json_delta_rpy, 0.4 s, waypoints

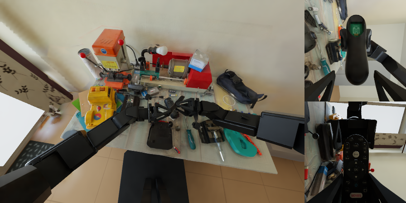R 438 -107 157, 9 99 6, -5 -6 100, 41. L 400 -50 155, 6 -100 -6, -5 -6 100, 66. Base. Camera 216 25 594, 49 -1 -87, 0 -100 1

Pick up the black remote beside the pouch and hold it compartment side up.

{"right": {"position": {"x": -0.1, "y": 0.0, "z": -0.2}, "rotation": {"roll": 0.0, "pitch": 0.0, "yaw": 0.1}, "grip": 0.31}, "left": {"position": {"x": -0.2, "y": -12.1, "z": 0.1}, "rotation": {"roll": -0.1, "pitch": 0.0, "yaw": -0.1}}}
